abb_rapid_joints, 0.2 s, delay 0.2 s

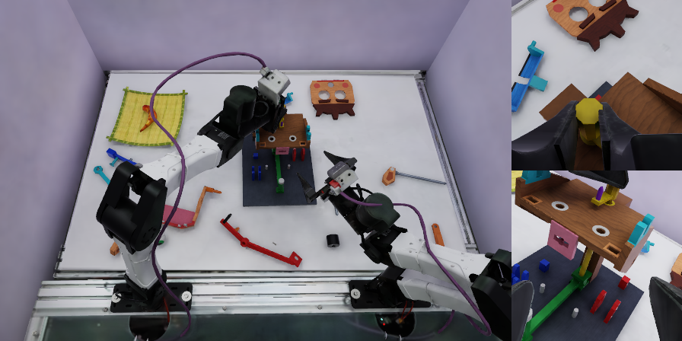R joints 42 57 12 53 6 -18, 270 -103 202, 81 58 13, 52 -80 29, 81. L joints -36 101 74 14 8 2, 431 -33 223, 69 -68 -23, -70 -71 1, 16. Camera -164 54 954, 49 -2 -87, -2 -100 1
T_ROB_R: MoveAbsJ [41.7,56.5,11.5,53.3,6.3,-18.3], vmax, fine, tool0;
T_ROB_R: g_MoveTo 80.9;
T_ROB_L: MoveAbsJ [-35.9,101.2,74.3,14.1,8.4,2.2], vmax, fine, tool0;
T_ROB_L: g_MoveTo 15.7;

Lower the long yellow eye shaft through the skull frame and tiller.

T_ROB_R: g_MoveTo 81.6;
T_ROB_L: MoveAbsJ [-35.9,101.3,74.3,14.2,8.4,2.2], vmax, fine, tool0;
T_ROB_L: g_MoveTo 30.8;
